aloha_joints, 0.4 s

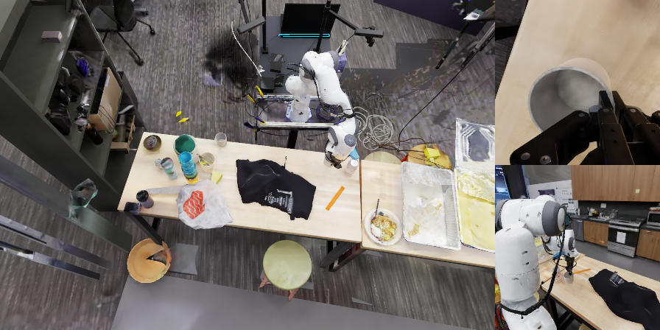R joints -11 6 31 -132 -6 132 96, 462 167 119, -11 -3 -99, 94 31 -11, 7. Camera 1412 -373 1897, -47 0 -88, 0 100 0
[-0.201, 0.111, 0.546, -2.301, -0.110, 2.296, 1.670, 0.08]

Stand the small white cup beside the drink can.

[-0.141, 0.302, 0.531, -2.185, -0.234, 2.330, 1.820, 0.08]
